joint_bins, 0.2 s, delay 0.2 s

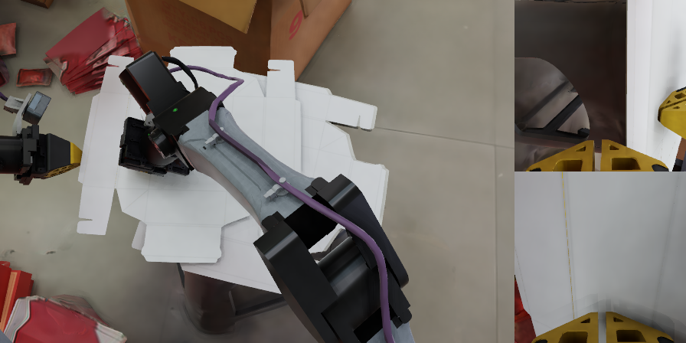R joints 44 146 117 -36 -24 47, 366 223 10, -1 57 -82, 6 -82 -57, 0. L joints 35 141 92 -66 53 38, 369 326 -7, 25 -81 -54, 4 -55 84, 0. Camera 118 7 700, 34 4 -94, 10 -99 0

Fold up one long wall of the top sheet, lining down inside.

128 128 128 128 128 128 0 121 115 118 135 132 117 0
